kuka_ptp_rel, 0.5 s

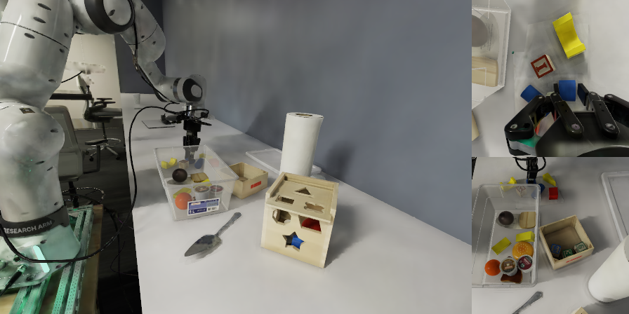R joints 32 21 4 -110 -6 116 34, 452 309 29, -17 -20 -96, -12 98 -18, 38. Camera 205 -629 374, 43 84 -33, 90 -44 5

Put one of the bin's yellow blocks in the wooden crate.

PTP_REL {A1 -0.30, A2 -4.05, A3 0.30, A4 1.61, A5 0.39, A6 -5.66, A7 -2.51}
GRIP(45.2)
